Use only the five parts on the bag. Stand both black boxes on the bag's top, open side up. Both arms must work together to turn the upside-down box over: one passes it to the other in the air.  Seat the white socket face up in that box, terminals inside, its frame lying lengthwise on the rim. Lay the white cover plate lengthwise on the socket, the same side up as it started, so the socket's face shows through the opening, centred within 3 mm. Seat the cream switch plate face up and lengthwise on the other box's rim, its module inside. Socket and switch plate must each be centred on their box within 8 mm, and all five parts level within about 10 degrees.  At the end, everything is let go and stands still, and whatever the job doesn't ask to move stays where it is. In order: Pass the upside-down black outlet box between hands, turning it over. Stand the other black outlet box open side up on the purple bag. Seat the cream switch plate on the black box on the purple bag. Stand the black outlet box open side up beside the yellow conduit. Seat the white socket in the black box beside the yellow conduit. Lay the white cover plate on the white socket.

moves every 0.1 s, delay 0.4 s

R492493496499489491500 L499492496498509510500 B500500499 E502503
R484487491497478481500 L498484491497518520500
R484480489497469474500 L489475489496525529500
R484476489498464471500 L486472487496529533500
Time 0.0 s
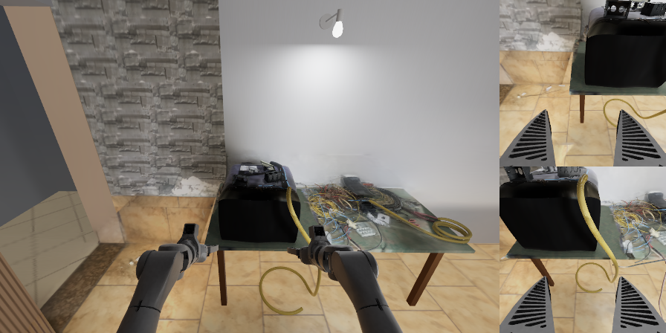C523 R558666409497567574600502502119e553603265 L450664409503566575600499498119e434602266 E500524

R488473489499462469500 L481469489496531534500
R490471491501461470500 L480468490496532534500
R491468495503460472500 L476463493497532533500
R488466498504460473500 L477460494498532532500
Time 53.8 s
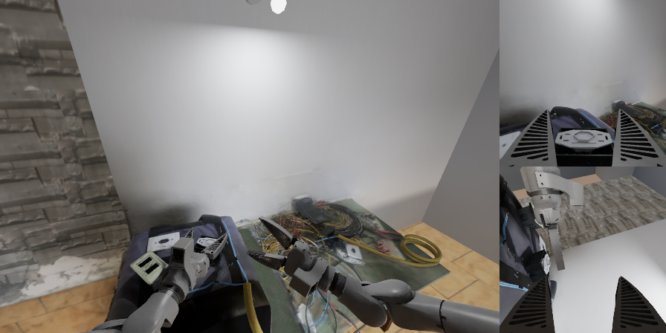C524 R504617376416484552528405516118e610588271 L463626391520515597598500480110e388562282 E500524

L456491531483508519500
L457503517479512523500
L456516504475516524500
L459521496473518523500
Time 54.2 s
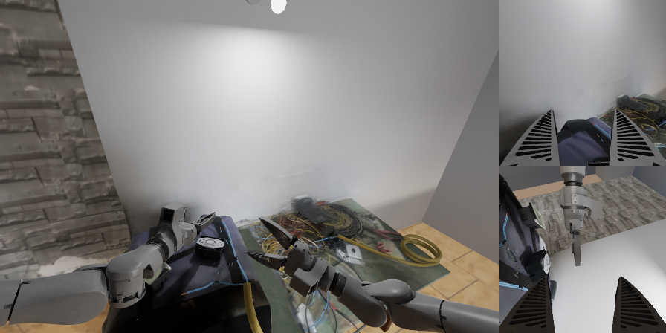C524 R504617376416484552528405516118e610588271 L450616408521530593596509475100e382543280 E500524

L464523492475519520500
L472521492477520516500e514502534
L476522490478521512500e519504539
L479529485476522511500
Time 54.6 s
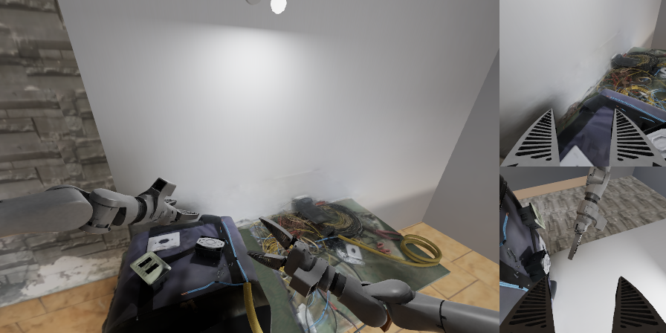C524 R504617376416484552528405516118e610588271 L433623409525568569581525447100e381530281 E500524

L478526487477523509500e534499552
L481518492479524506500e546498558
L487512496485519503500
L493506500490514502500e546501541
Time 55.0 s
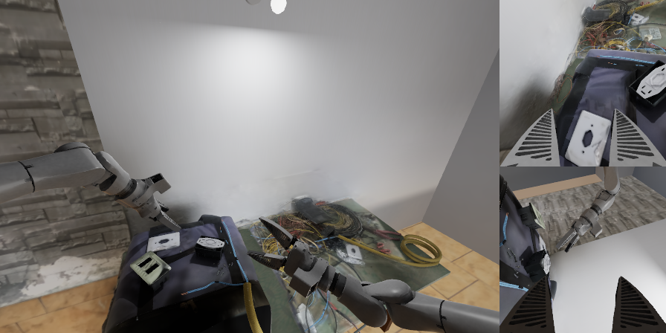C524 R504617376416484552528405516118e610588271 L422634404525589537557518419100e389529295 E500524

L499503501495507501500
L503498504
hold
hold
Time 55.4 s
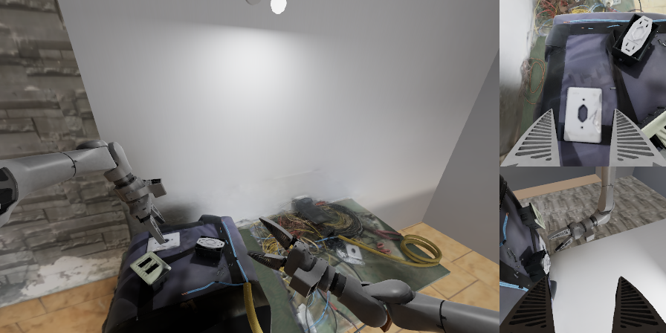C524 R504617376416484552528405516118e610588271 L414641401525596508532499405100e401529311 E500524

hold
L499514499
L499529499500499500500
L500532498
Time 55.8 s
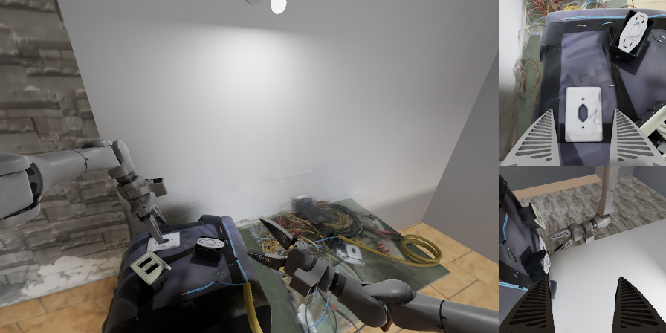C524 R504617376416484552528405516118e610588271 L415640402525597507531499405100e407531316 E500524

L503527498
L504514500501500499495
L504505501501500499495
L503500501500499499492
L502501500500499499492
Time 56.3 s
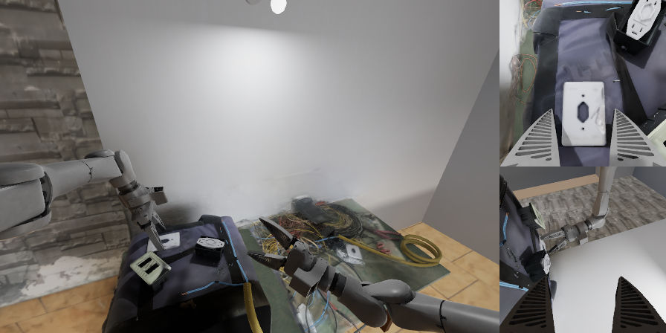C524 R504617376416484552528405516118e610588271 L414651401524597507531499405100e410534317 E500524

L502501500500500500492
L502501500500500500492
L502501500500499500492
L501501500500499500492
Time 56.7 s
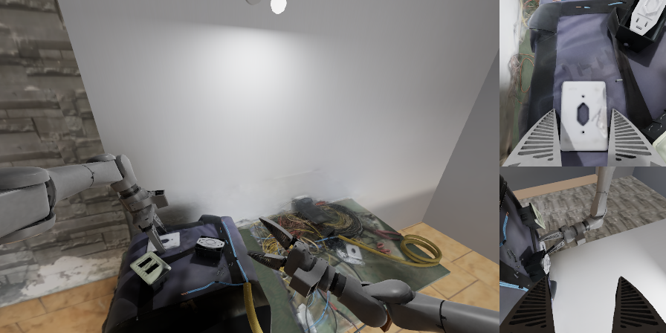C524 R504617376416484552528405516118e610588271 L414652402524597507531499405088e410535317 E500524

L501501499500500499492
L501501499500500499492
L501501499500500500495
L501501499500500500495
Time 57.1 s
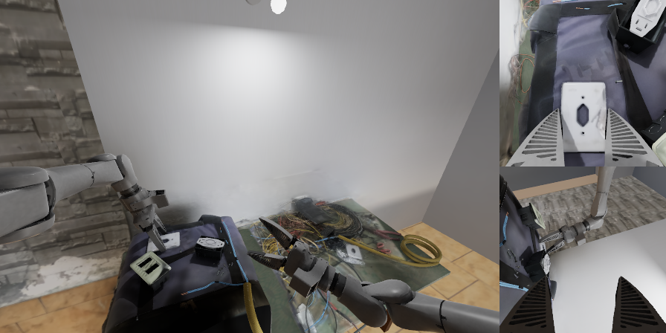C524 R504617376416484552528405516118e610588271 L415652402524597507531500405078e410535317 E500524

L500484499500500500506
L500467500
L510455499500506500500e490472494
L520453495500513500500e493470495
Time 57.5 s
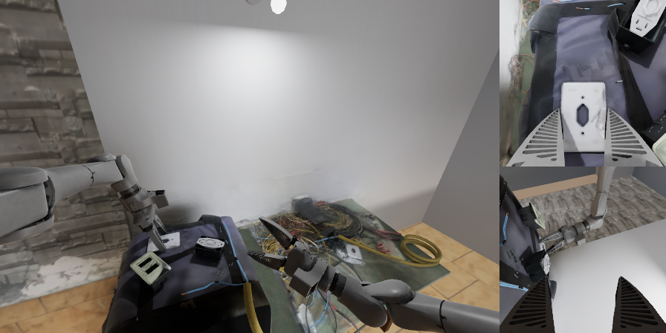C524 R504617376416484552528405516118e610588271 L415652402524597508531500405077e409534317 E500524

L540464494502523499500
L551481490502531499500
L548493487501530499500
L543495489500525499500
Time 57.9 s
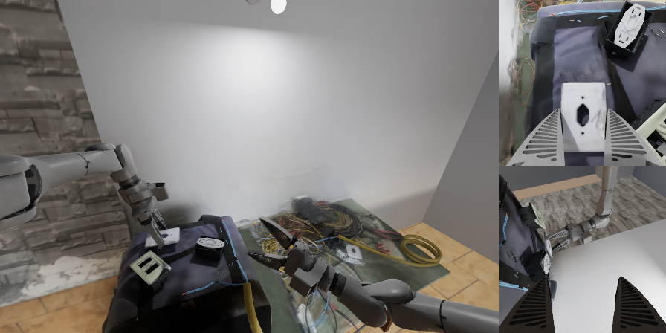C524 R504617376416484552528405516118e610588271 L419639399524597504523498403077e407528315 E500524

L524496494500514500500
L511492503502505499500
L502496502
L501498501
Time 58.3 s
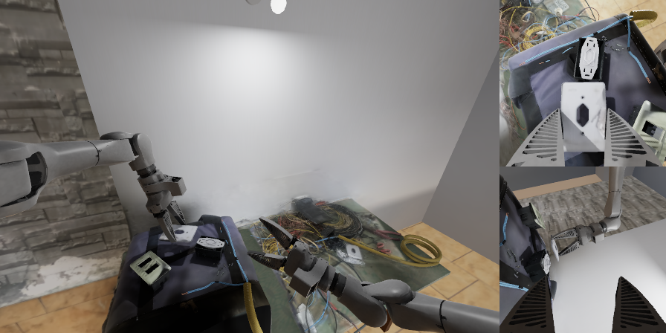C524 R504617376416484552528405516118e610588271 L437635394525597494483498401077e409524317 E500524

L501498502
L501498502
L501498501
L501499501
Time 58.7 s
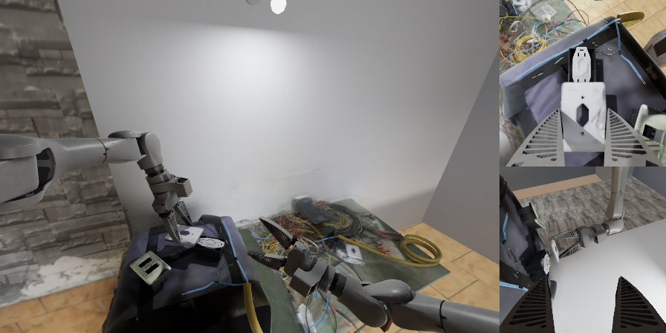C524 R504617376416484552528405516118e610588271 L440634394525597494479499402077e411523318 E500524

hold
hold
hold
L515500497
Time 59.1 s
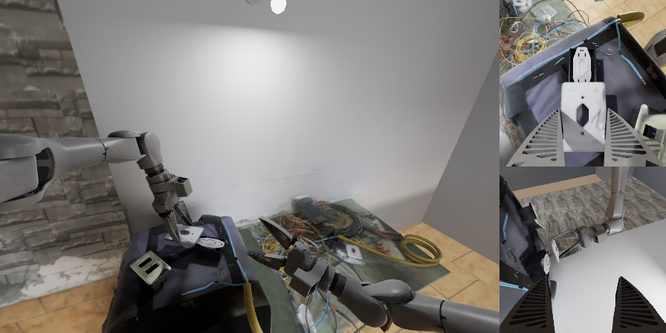C524 R504617376416484552528405516118e610588271 L440634395525597494479500402077e411523318 E500524

L530501494
L542501490
L548501489e509490504
L541506490e513491507
L532506495
L517506497
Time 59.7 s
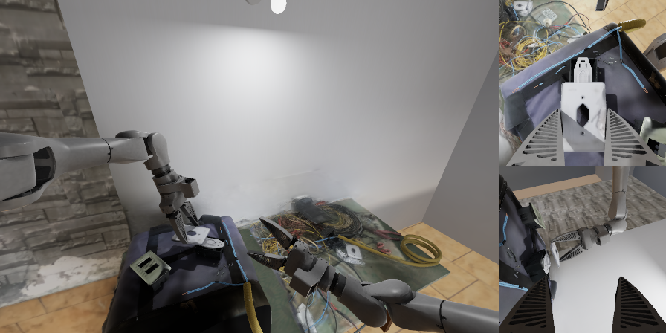C524 R504617376416484552528405516118e610588271 L451634393526596495479500402077e412522318 E500524

L505506498
L499505498
L499504499e505498502
L499502499e505498502
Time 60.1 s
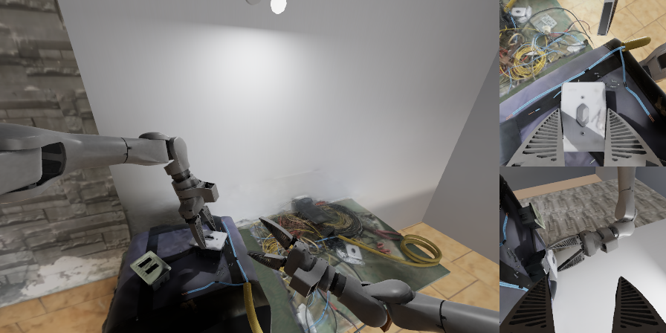C524 R504617376416484552528405516118e610588271 L464636390526596495479501402077e414520319 E500524

L500498502
hold
hold
hold
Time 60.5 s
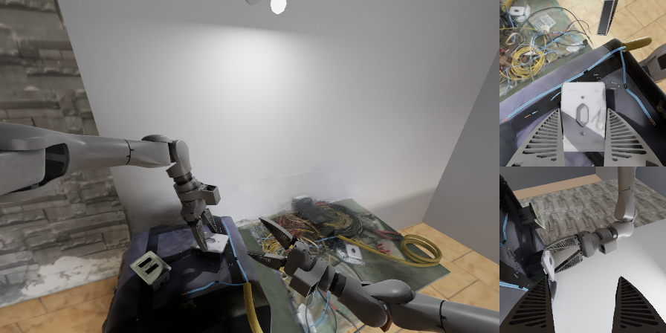C524 R504617376416484552528405516118e610588271 L464638390526596494479500402077e415520320 E500524

hold
L499501499499500500514
L499501499499500500514
L500506499500500500508
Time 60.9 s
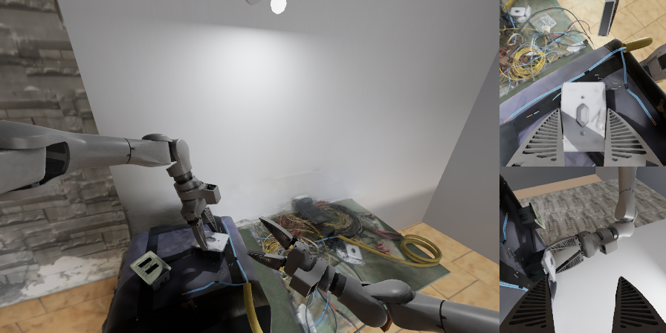C524 R504617376416484552528405516118e610588271 L464637390526596495479500402077e416519320 E500524

L500510499
L500509502e510499505
L500505506e514497506
L504495511
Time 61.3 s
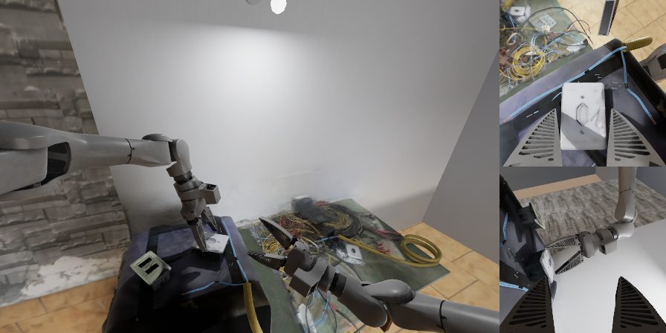C524 R504617376416484552528405516118e610588271 L464638390526596494479500402090e417520321 E500524

L503497508
L501499504
L501499501
L501498498499500500516
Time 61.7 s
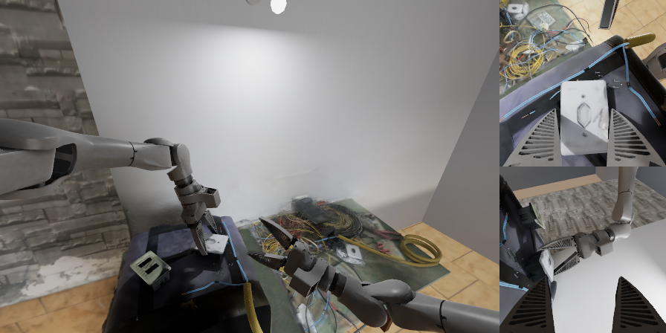C524 R504617376416484552528405516118e610588271 L464641391526597494479500402090e419520322 E500524

L500496495499500500516e501492499
L498478497500499500508e498481496
L498459504
L496450506
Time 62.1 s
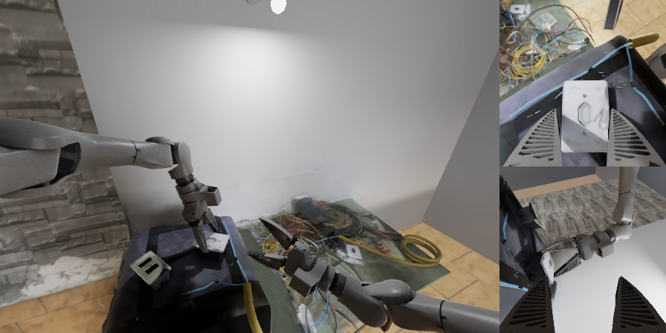C524 R504617376416484552528405516118e610588271 L464641392525597494479500402097e420518322 E500524

L495451503
L497469503
L499488503
L500498500
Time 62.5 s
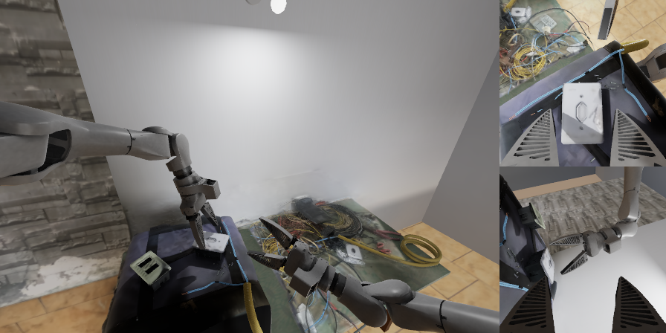C524 R504617376416484552528405516118e610588271 L463629391525597494479499402104e418512320 E500524

hold
hold
hold
hold
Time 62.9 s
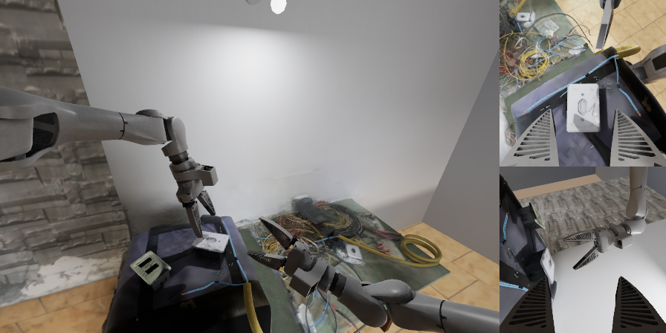C524 R504617376416484552528405516118e610588271 L462622391525597495479500402104e417508319 E500524

hold
hold
hold
hold
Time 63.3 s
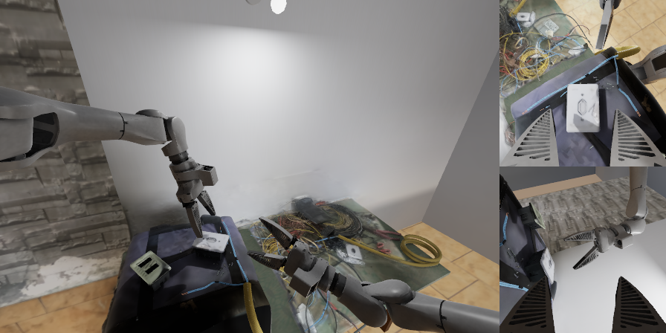C524 R504617376416484552528405516118e610588271 L462621391525597494479500402104e417508319 E500524

hold
hold
hold
hold
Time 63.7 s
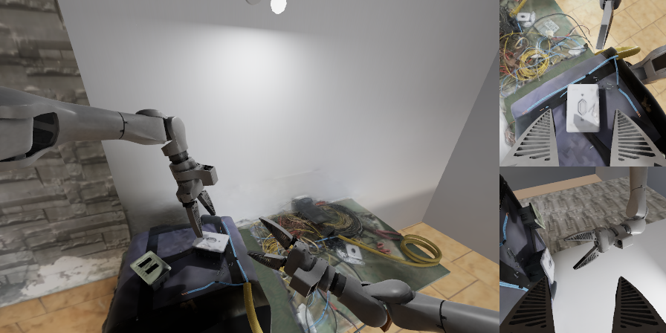C524 R504617376416484552528405516118e610588271 L462621391525597495480500402104e417508319 E500524

hold
hold
hold
hold
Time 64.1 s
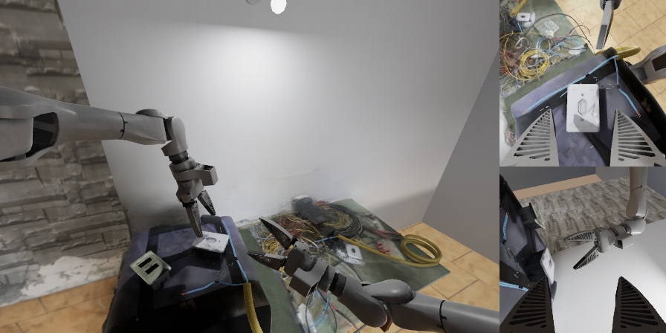C524 R504617376416484552528405516118e610588271 L462621391525597495480500402104e417508319 E500524

done
